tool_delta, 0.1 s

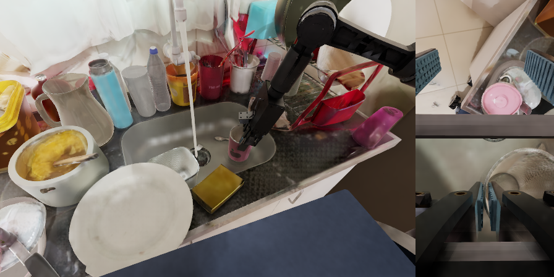R 120 461 393, -20 98 7, 11 -4 99, 5. L -574 270 68, -11 95 28, 52 -19 83, 84. Base. Head -19 47. Camera 573, 2 74 67, 100 -3 0

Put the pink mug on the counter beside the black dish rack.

R490498458499500500495 L500500500 B500500501
